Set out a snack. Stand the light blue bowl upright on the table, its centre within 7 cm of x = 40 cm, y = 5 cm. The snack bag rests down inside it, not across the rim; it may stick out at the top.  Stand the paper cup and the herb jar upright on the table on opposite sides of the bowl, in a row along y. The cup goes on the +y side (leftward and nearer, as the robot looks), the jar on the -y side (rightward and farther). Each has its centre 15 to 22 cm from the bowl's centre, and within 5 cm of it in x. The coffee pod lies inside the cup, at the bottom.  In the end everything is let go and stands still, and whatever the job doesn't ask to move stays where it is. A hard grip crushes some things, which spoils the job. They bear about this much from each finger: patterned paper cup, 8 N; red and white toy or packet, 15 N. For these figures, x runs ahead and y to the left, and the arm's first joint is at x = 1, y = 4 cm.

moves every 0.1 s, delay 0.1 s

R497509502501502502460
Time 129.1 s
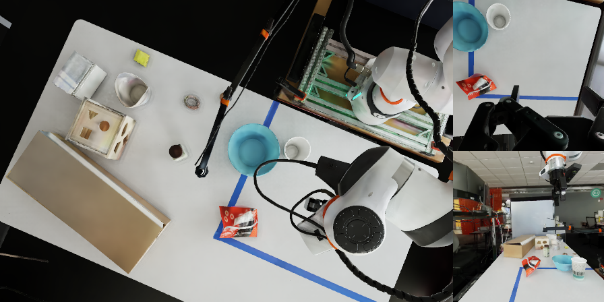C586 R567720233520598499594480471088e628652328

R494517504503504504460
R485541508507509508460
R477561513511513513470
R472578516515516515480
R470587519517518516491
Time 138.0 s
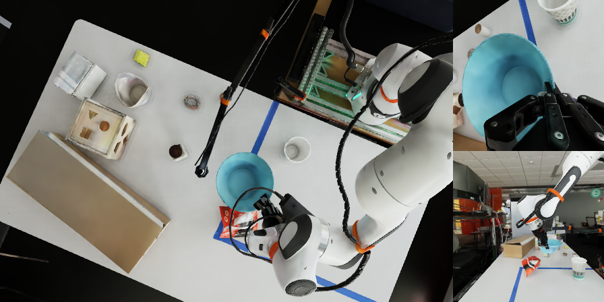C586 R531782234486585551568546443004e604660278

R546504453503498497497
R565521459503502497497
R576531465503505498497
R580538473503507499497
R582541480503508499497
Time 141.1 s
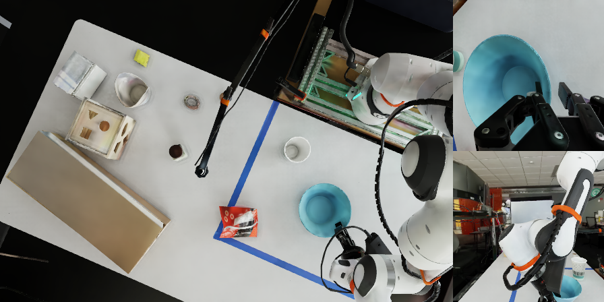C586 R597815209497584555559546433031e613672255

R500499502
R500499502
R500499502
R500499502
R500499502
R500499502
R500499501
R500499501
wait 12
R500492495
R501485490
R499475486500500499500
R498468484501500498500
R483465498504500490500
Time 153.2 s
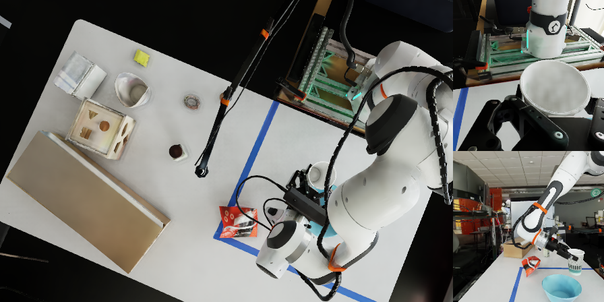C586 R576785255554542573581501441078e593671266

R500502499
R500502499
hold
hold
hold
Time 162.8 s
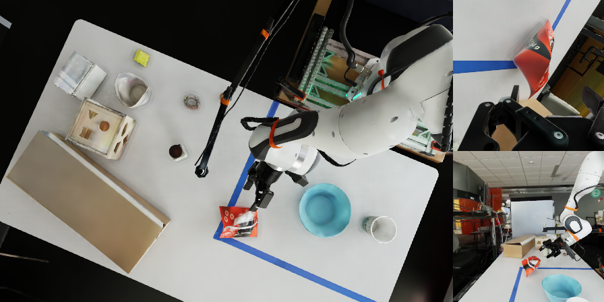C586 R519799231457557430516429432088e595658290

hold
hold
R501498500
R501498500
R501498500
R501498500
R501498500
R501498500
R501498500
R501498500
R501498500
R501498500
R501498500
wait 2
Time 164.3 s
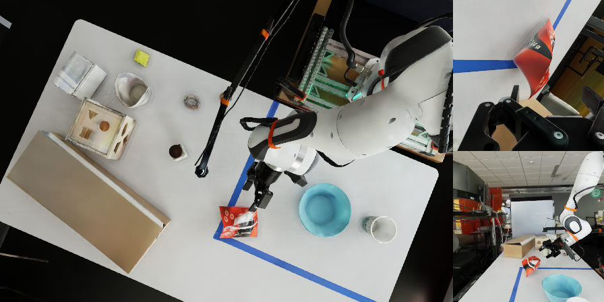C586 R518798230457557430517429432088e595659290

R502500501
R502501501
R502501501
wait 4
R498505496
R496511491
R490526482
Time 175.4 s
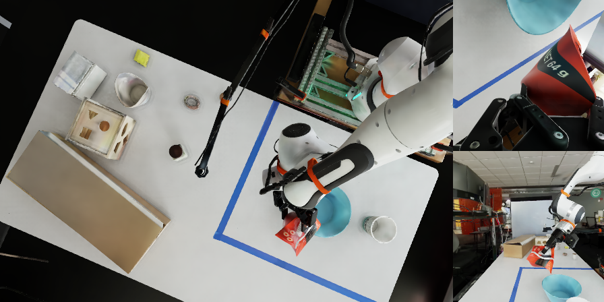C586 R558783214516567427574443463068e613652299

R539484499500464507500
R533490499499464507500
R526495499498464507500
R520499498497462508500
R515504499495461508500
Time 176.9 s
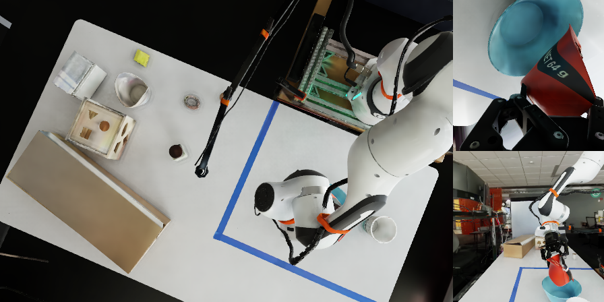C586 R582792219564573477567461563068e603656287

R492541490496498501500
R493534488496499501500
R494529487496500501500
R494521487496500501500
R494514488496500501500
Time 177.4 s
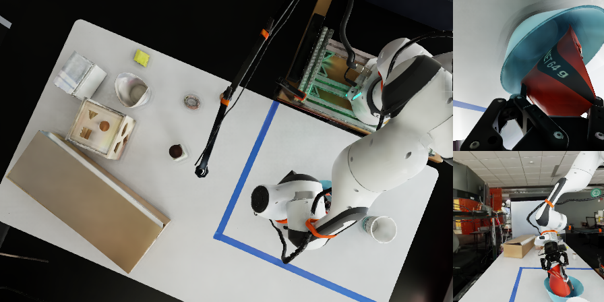C586 R581804219565573480565460565068e596662280

R494510488495500501500
R495508489495501501500
R495507489496501501500
R495507490496501501500
R496506492497500500513
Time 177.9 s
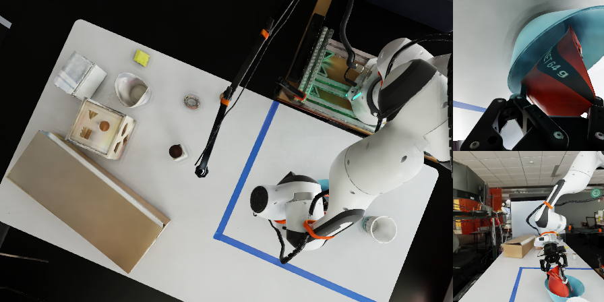C586 R580805218565573478565462566068e595663278

R498505494498500500513
R499503496499500500510
R499502498
hold
hold
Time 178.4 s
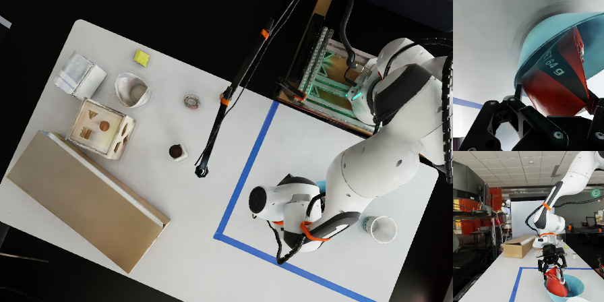C586 R580807216565573477565463566081e594664277

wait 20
R497492503
R492484504
R486471506
R480459508
R473448511502500501500
R468442513504500502500
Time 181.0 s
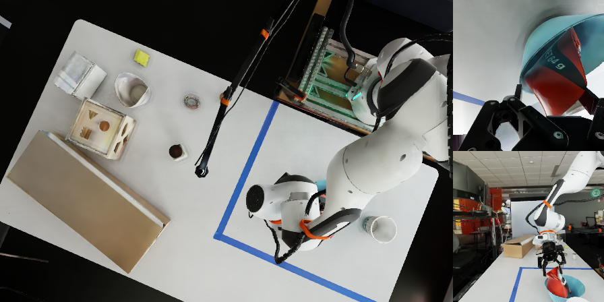C586 R574801218563574477566465566081e596662280

R456451519511499510500
R446463524517498517500
R441478526523497523484
R439489525526497527484
R437497523527498529487
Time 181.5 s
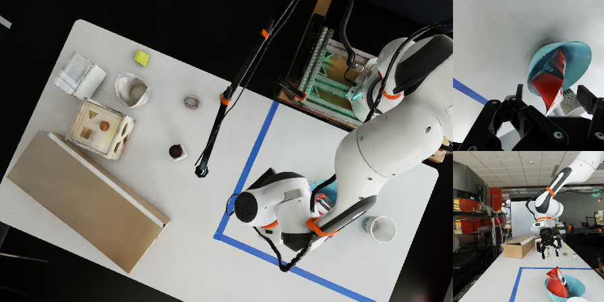C586 R554790227545589496571467562067e600658286

R437501521527498530500
R435502521528498530500
R433505522528498530500
R430508521529499530500
R429510521529499530500
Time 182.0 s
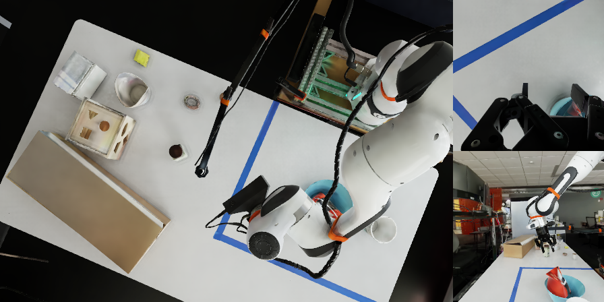C586 R534790236511596527579475556065e601659283

R427511521530499530500
R427511521530499530500
R426510522532499530500
R426509523533499530500
R425508523533499531500
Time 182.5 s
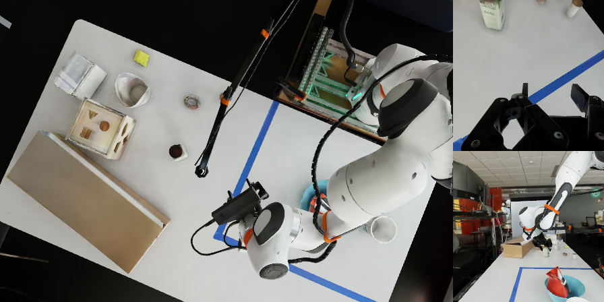C586 R508796247474575561583486553065e595671267

R425507522534499532500
R424506521534499532500
R424506520534499533500
R429504517532499530500
R434503514529498528500
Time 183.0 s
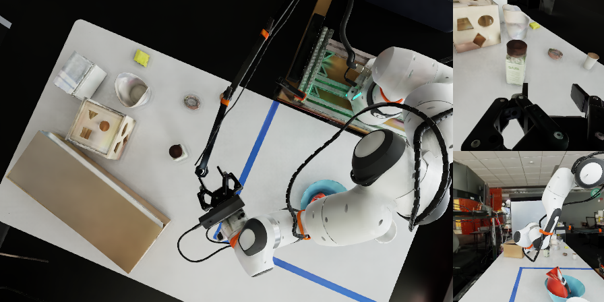C586 R484801258454535581585493551065e589693250

R448499509522498523500
R460495505517498518500
R474490500511499513500
R484487496506500510500
R490485495504500508500
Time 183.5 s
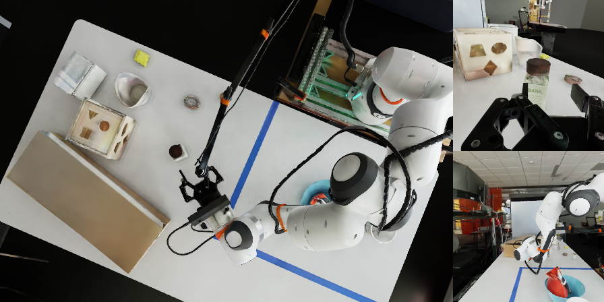C586 R471805262448512585585496553065e585713242

R493485496503500506500
R495486497503500506500
R496488498503501506500
R497491499502501505500
R498496499501500503500
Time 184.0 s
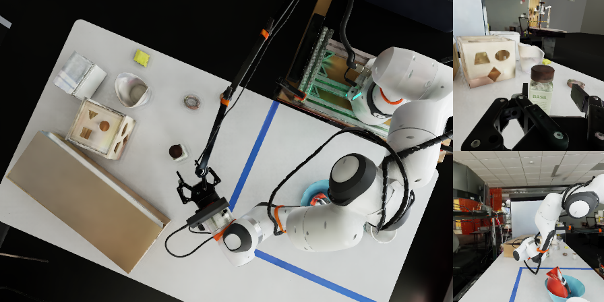C586 R470802261448508585585499552065e584714242

hold
hold
hold
hold
hold
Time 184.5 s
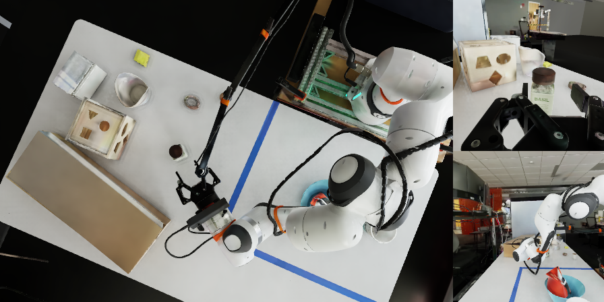C586 R469801261448507585585500553065e584715242

hold
R494499509
R488499517
R480501530
R474505540
R475508538
R480509532
R489509517498499498500
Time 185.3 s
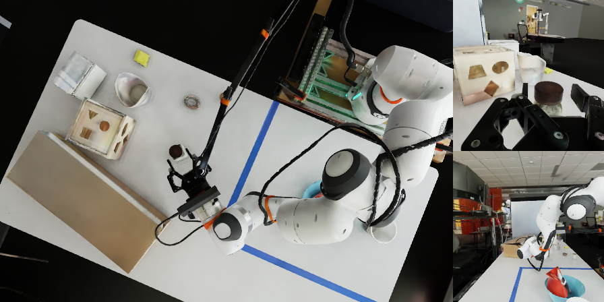C586 R461800274449505586586500551065e580716245

R496508506498498498500
R500507499498498498500
R500506498498498498500
R501506498498498498500
R501506498498498498500
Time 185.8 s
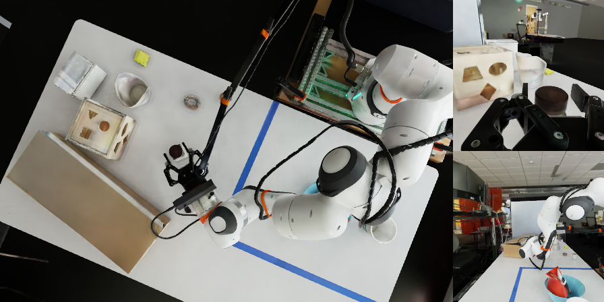C586 R460801275449505586586500551065e578716246

R501505499498499499466
R502503500499499499466
R502501501499500500469
R501499501499500500480
R501498501499500500487
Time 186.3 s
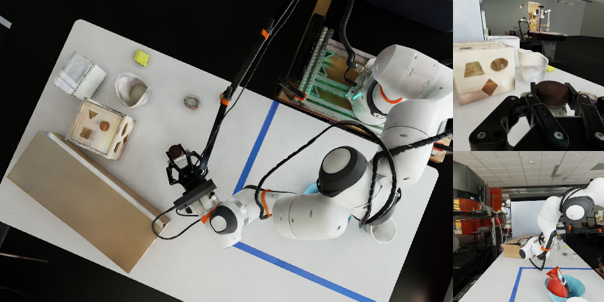C586 R460802275448507585585500552044e579716246

R501498501499500500487
R501498501500500500487
hold
hold
hold
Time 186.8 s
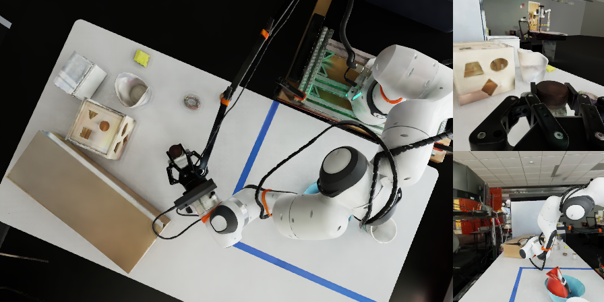C586 R460802275448507585585500552044e579716246

hold
hold
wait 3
R501491497
R502484495
R515480478
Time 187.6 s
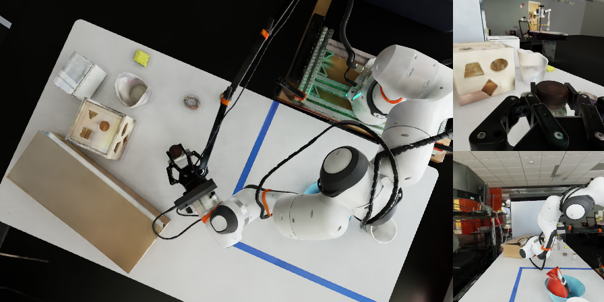C586 R460801274447507585585500553044e580714245

R528478461
R549482447501505499490
R566488440501509498490
R583493450501517497490
R590495462501522497490
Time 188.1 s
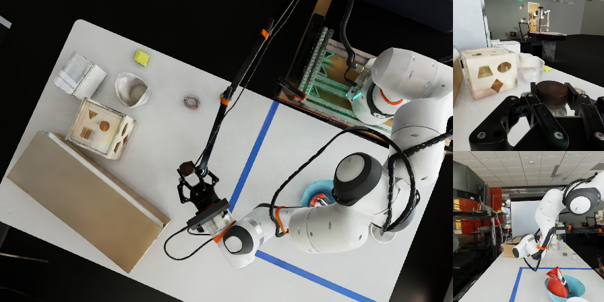C586 R476795256450507586587503550044e588710241

R593495478501527497490
R594495487500530497490
R594496492500532497490
R596496492499533497490
R594499490499532498490
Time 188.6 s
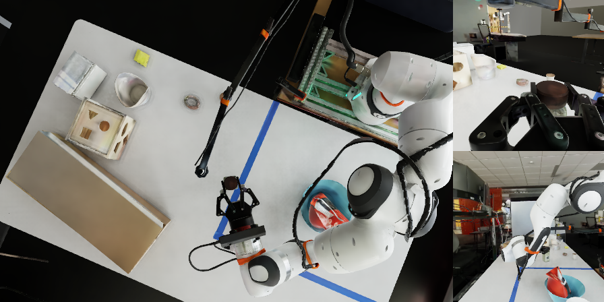C586 R512791250482506598598501518044e595710238

R593502489499531498490
R576510489499525499490
R561517491499520499490
R538523493500514499490
R522527495501509499490
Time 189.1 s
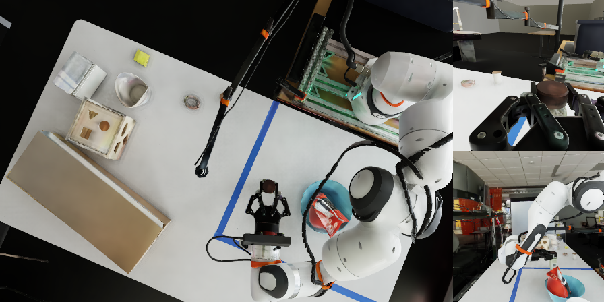C586 R539794247509508599600501491044e597712237

R511528496501506499490
R507527497501505498490
R506522496501505498490
R505517496500505498490
R505512495499506499490
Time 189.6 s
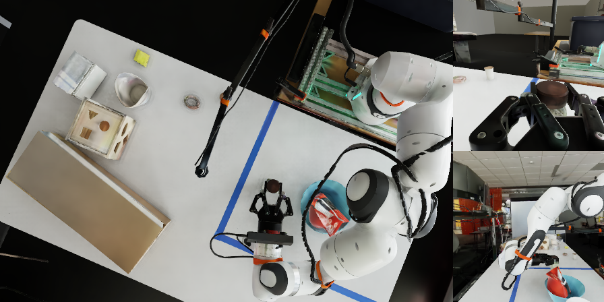C586 R540799247510506599600501490044e596715236

R506510495499506499490
R506508495499506499490
R507508496500505498490
R505507497500504499519
R503506497500502499519
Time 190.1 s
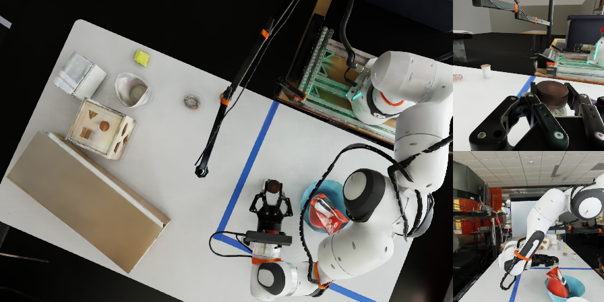C586 R541801247514507599599500486044e595717236

R501503497500501500519
R500502497500500500509
R500501498
hold
hold
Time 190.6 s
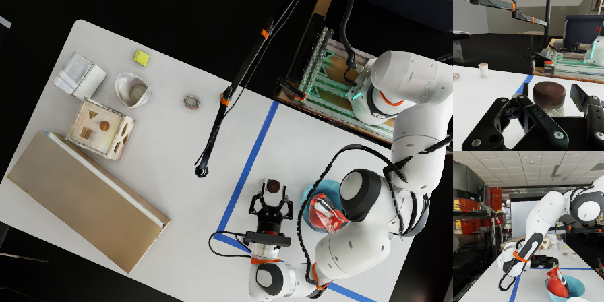C586 R541802246515507599599500485063e594720236

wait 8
R499499492
R498499483
R494493479499499500500
R491487477498498501500
R484471498497494502500
R477456518495491503500
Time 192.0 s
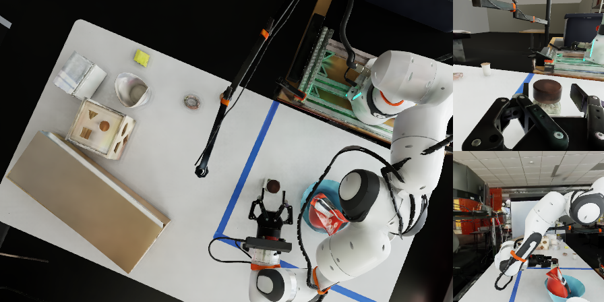C586 R540800241513509599599502487063e594717237

R471451543493487503500
R470451561490485502500
R470469578488483500494
R472488589486481498494
R474512594485481495500
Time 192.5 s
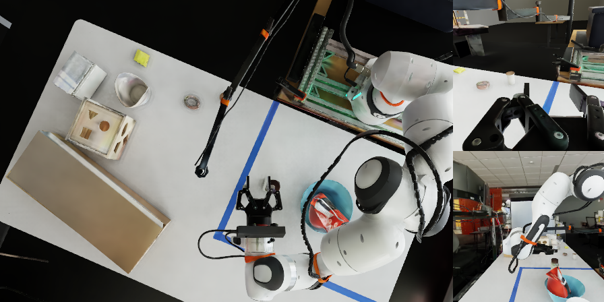C586 R526788256499517598600508500059e596699242

R476529593485482493500
R476539587485483492500
R473543580485483492500
R474539568486485493500
R476534558487487494500
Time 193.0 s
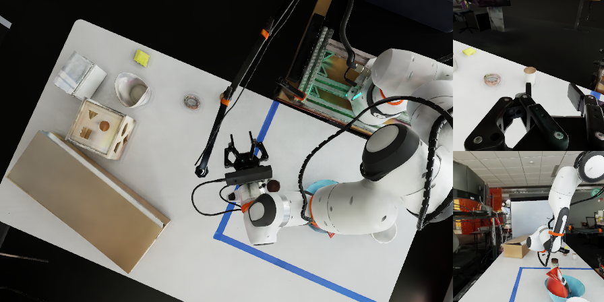C586 R512803292481535592598502520057e592683254

R483522539490490495500
R488513525493493496500
R492504509496494498500
R494499500497495499500
R495497496498496499500
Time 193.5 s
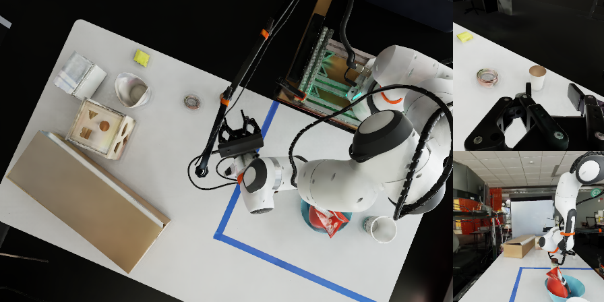C586 R508810304477542588597500525057e587682259

R496496496498496499500
R496496497498496500500
R496496497498496500500
R497495498498497500500
R499495499
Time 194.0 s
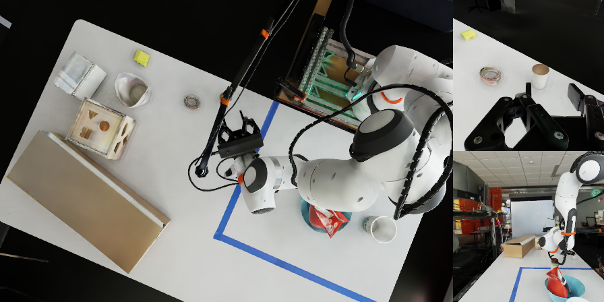C586 R507810303475543587596500528057e587681259

R500496500
hold
hold
hold
hold
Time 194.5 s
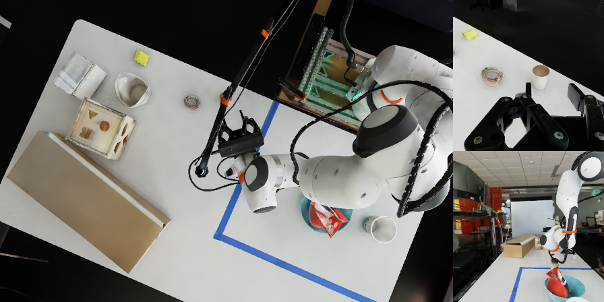C586 R508809303474545586596500528057e588679260

hold
hold
hold
hold
hold
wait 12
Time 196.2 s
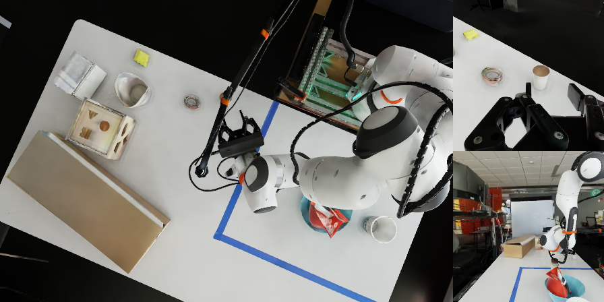C586 R507809303474544586596500529057e588680260

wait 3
R498503506
R496506511
R490514524
R486520535
R485522539
R486521538
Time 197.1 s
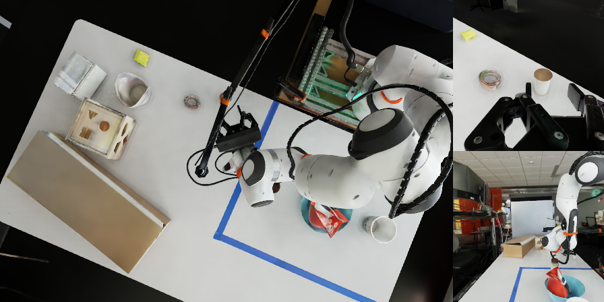C586 R505813311474544586596500529057e585683259

R489517528
R491513519
R494509509
R495505504
R497503501
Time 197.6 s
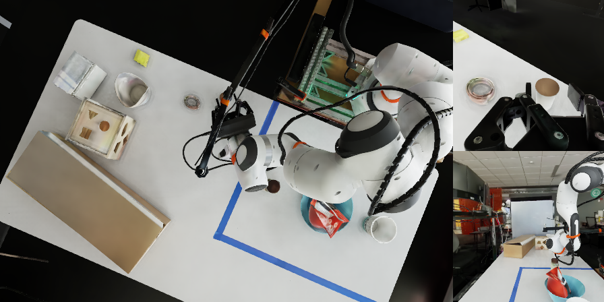C586 R502817319475543587596500528057e581687259

R497502501
R498502501
R498503502
R499503502499500500464
R500502502499500499464
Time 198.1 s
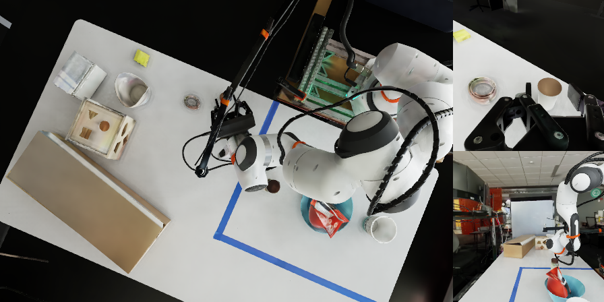C586 R502817319474543586596500529054e580687259

R501502500500500499467
R501501499500500499478
R501501498500500500487
R501501498500500500487
R501501498500500500487
R502501498
R502501498
R502501498
R502501498
R502501498
R502501498
R502501498
R502501498
R502501498
R502501498
R502501498
R502501498
R503493497
R505485495
R520476481498502499490
